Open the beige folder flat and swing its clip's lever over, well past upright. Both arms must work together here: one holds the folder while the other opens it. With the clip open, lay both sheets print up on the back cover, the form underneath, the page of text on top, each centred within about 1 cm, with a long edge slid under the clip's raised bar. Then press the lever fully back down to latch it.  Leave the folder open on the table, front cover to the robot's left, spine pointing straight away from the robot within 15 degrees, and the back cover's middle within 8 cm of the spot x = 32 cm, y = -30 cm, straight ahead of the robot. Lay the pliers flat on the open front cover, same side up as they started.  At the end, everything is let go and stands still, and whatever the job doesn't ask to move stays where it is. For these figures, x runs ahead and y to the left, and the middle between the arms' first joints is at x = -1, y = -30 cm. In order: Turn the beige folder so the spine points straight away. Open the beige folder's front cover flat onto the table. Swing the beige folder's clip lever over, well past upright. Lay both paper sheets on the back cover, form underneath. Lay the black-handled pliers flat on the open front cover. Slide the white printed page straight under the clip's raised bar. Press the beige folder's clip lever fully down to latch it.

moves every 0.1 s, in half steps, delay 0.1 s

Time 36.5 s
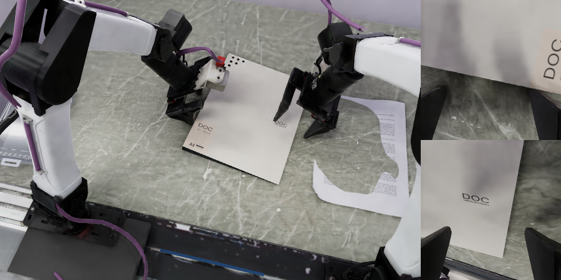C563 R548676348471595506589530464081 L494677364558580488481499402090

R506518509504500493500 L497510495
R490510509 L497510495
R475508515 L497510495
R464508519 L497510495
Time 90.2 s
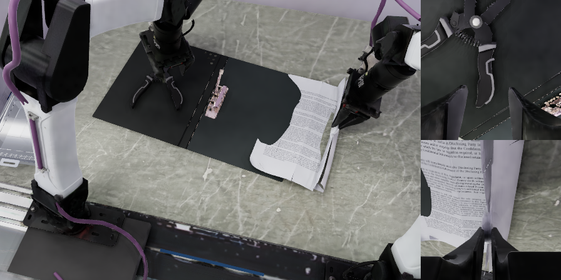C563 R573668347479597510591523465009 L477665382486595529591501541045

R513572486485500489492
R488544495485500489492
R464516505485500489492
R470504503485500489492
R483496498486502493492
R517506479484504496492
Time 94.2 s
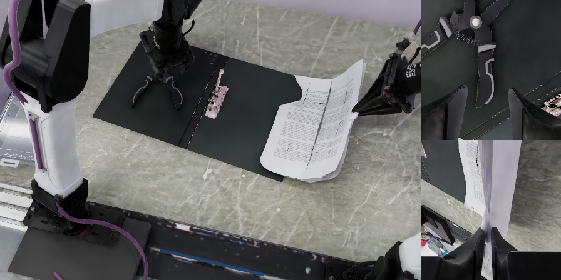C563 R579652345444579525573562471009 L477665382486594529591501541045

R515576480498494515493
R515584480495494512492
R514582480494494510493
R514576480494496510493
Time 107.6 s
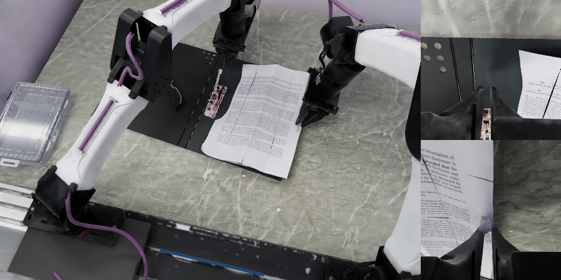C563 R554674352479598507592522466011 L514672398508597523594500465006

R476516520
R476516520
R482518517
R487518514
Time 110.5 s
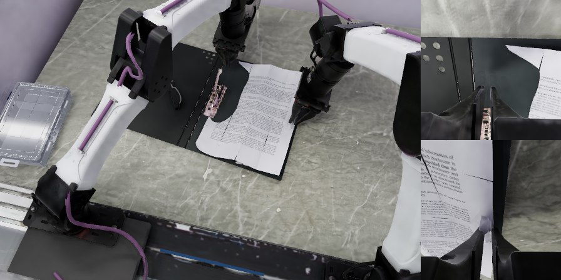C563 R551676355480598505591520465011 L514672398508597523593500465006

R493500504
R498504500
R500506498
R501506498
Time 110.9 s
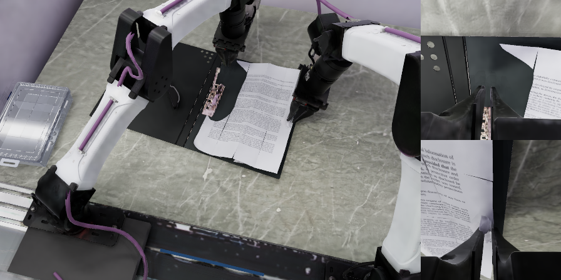C563 R550676356480598506591521465011 L514672398508597523593500465006

R501506498
R500506498
R501506498
R501506498
R500506498
R500506498
R501504498
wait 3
R501500498500498500514
hold
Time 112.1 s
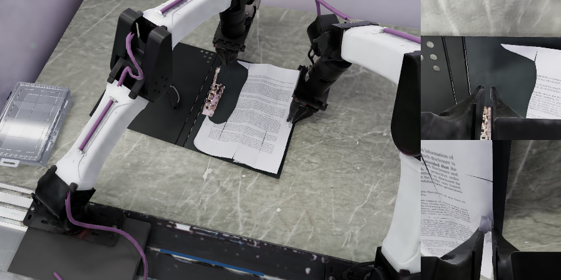C563 R550677356480598506591521465011 L514672398508597523593500465006

R503500497500498500511
R509500494
R510502491
R510502489
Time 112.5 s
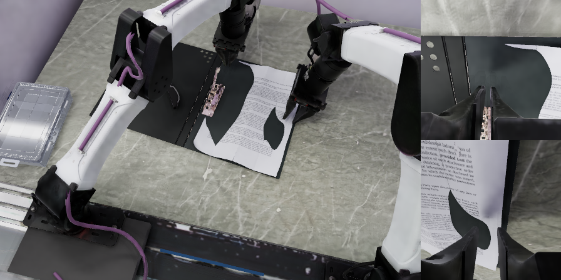C563 R549676356478597507591523466022 L514672398508597523593500465006

R508486492
R504470493
R481464497502500510500
R456460505510502522500
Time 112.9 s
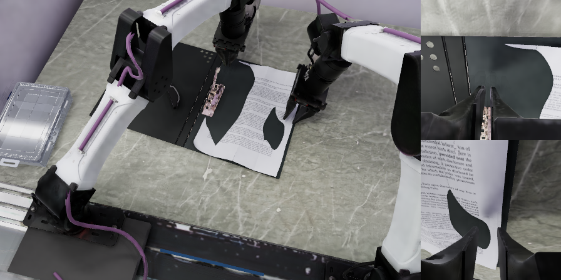C563 R549676356478597506591523465022 L514672398508597523593500465006

R433466504515504533493
R416470503518504541493
R415474497521506542491
R420476502521506542495
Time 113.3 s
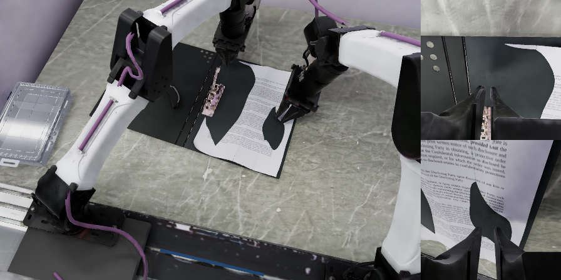C563 R539676355463593510586538465015 L514672398508597523593500465006

R432476509522506538500
R452482516519504526500 L496500501502498500500
R469488518517502516500 L493500504
R481492515513502509500 L491500504
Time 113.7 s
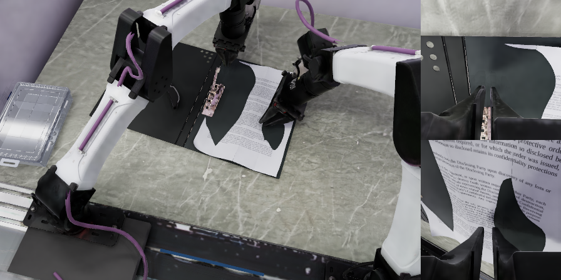C563 R532677355452586516579551465012 L514674398507597522593501465006

R490492509510500506500 L496488507
R492500500505500503500 L497482511507500494500
R493506496 L493482514507498494500
R495508495 L491478513507498494500
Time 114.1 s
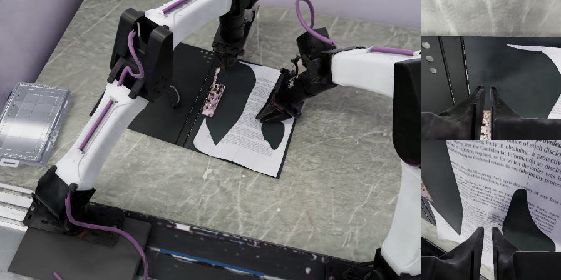C563 R531676357450584520578553467012 L513677397506598520593502464006

R496514493 L494464518511498493500
R496520493 L497458519511498493500
R498520490 L497460519511498493500
R497520488 L499460519511498493500
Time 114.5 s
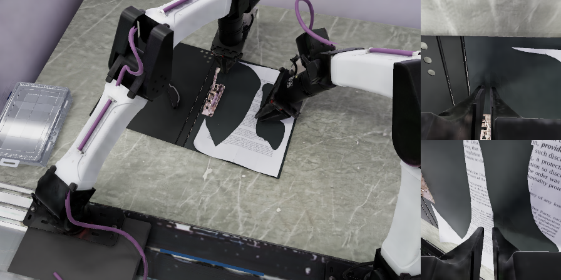C563 R530677358450584521577554468012 L512677397506598520594502465006

R499518488 L499460519511500493500
R499516488 L498462517509500494500
R499516488 L499472513507500496500
R499514486 L501488504
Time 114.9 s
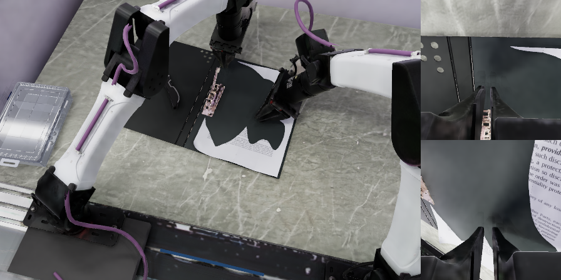C563 R530677358450584521577555468011 L512672399509596525594500465006

R499514488 L501506498
R499510490 L500514494
R499510490 L499514494
R499508490 L500512494
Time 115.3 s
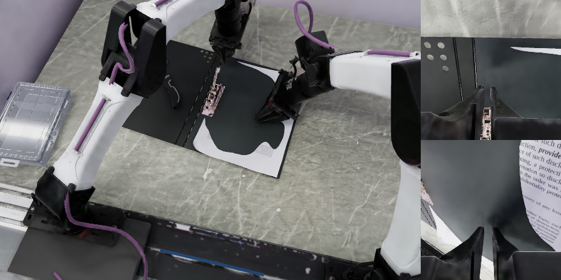C563 R530678358449584521577555468011 L512671400510596525594500465006

R501508489 L501510496
R502508491 L501508498
R502508491 L500508498
R502506491 L500506500
R502506491 L500508500
R502506491 L500508500
R502506491 L500506500
R502506491 L500506500
R502506491 L500506500
R502506491 L500506500
R500506492 L500506500
R500506492 L500506498
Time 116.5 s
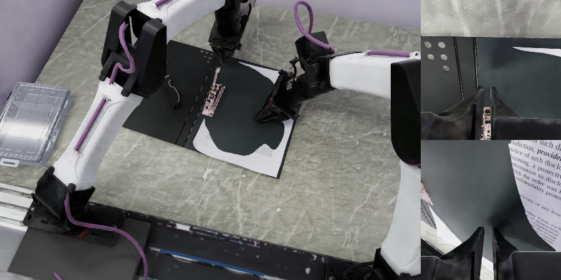C563 R530678358449583521577555468011 L512671400509596525594500465006

R500506492 L500504498
R502506493
R502506493
R500506492 L494508485494500501500
R500506494 L489516472490500502500
R500506494 L484516463486500503500
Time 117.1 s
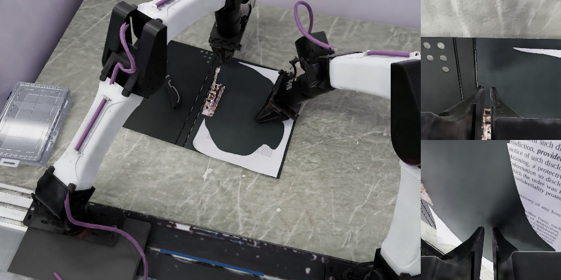C563 R530678358449583521577555468011 L511673399508597524594501465006

R500506492 L485506458486500503500
R502506493 L494472467491500498500
R502506493 L496452466495498497500
R502506493 L494440458493498498500
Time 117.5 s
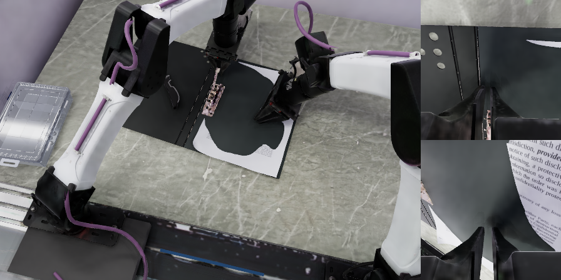C563 R530678358449583521577555468011 L508678395504598518594503465006

R500506494 L492430451491498498500
R502506493 L493422446489498497500
R502506493 L490422436489498497500
R500506494 L485430423489498497500
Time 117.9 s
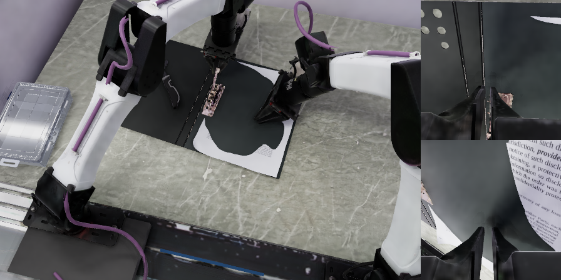C563 R530678358449583521577555468011 L506673391502599515594504465006

R500506494 L482438414491498496500
R502506493 L484448413495498495500
R500506494 L491456422500498492500
R500506494 L501464448503498489500
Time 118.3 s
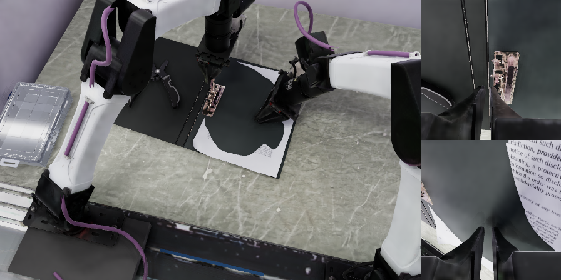C563 R530678358449583521577555468011 L501669379499600510593505464006

R500504494 L504476458503496489500
R500506494 L506484466503496489500
R500504494 L501492463501496489500
R501506496 L504486466501496489500
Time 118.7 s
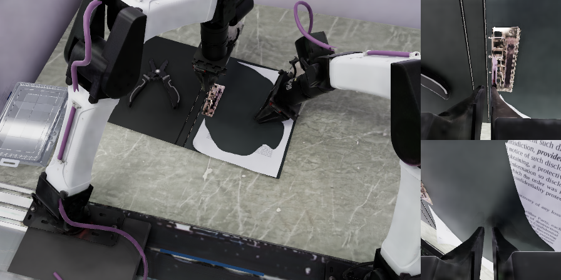C563 R530678358449583521577555468011 L499670374499600510593505464006

R500506494 L507480471503496489500
R501506496 L510478475503496489500
R501504496 L508480473503498489500
R500506494 L507482471501498489500
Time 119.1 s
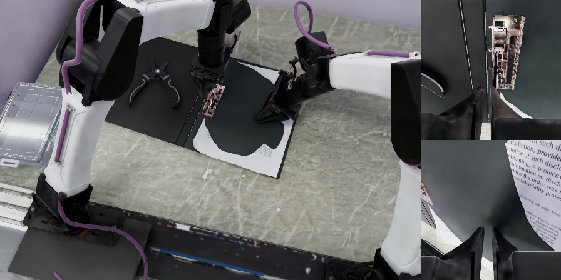C563 R530678358449583521577555468011 L499671371499599510593504464006

R500506494 L505482472502498491500
R501504496 L508480475502496491500
R501504496 L509478477502496491500
R501506496 L507476480500496492500
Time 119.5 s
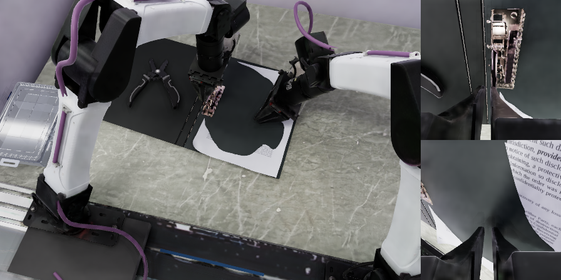C563 R530678358449583521577555468011 L498672370500599511593504464006

R501504496 L505474480500498492500
R501504496 L505474480500498494500
R501504496 L505474480500498494500
R501504496 L506476482499498494500
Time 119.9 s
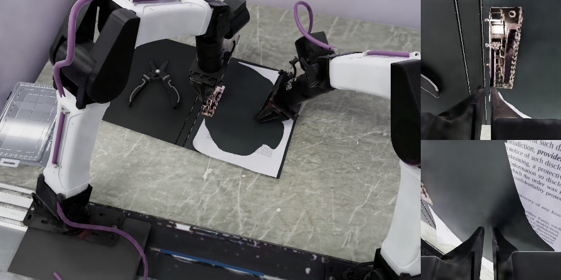C563 R530678358449583521577555468011 L499671369501599512594503465006

R501504496 L503484489
R501504496 L499496494
R501504496 L495506495
R501504496 L493508498
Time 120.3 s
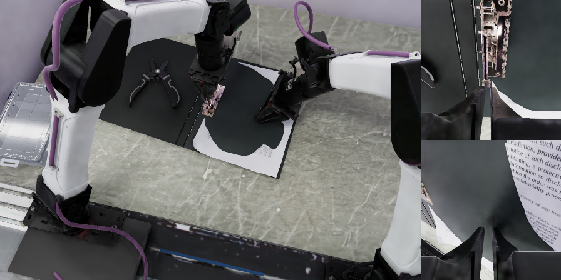C563 R530678358449583521577555468011 L500668367504599512594500465006

R501504496 L494508500
R501504496 L496506501
R501504496 L499506502
R501504496 L499506502
R501504496 L499506502
R501504496 L500506502
R501504496 L500504500
R501504496 L500504502
R501504496 L500504502
R501504496 L500504502
R501504496 L500504502
R501504496 L500504502
R501504496 L500504502
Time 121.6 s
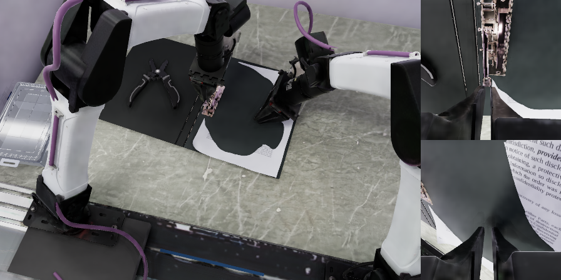C563 R530678358449583521577555468011 L499668367504599511594501465006

R501504496
R501504496
R501504496 L500498502
R501504496 L500496502
R501504496 L500506500
R501504496 L497514497
R501504496 L496522493
R501504496 L496530491
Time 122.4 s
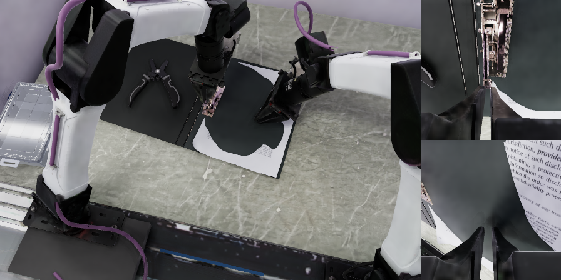C563 R530678358449583521577555468011 L499670366503599511594501465006

R501504496 L496528491
R501504496 L500524498
R501504496 L502522500
R501504496 L502520501
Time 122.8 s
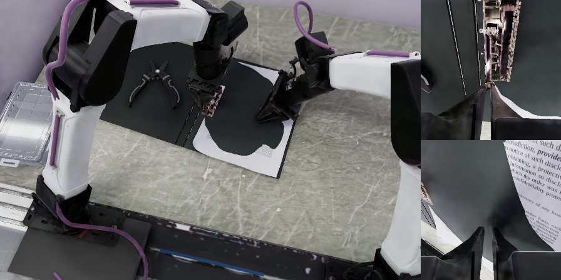C563 R530678358449583521577555468011 L498673365502599510594501465006

R501504496 L502518501
R501504496 L502518500
R501504496 L502518500
R501504496 L500516500
